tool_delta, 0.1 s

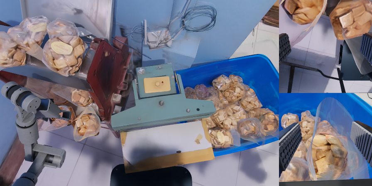R 808 1051 233, 3 49 87, 98 15 -13, 63. L -347 818 199, 1 100 -1, 100 -1 -3, 81. Camera 896, 0 93 36, 100 0 0

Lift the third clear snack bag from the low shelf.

R501501486500500500501 L500500500500500500500
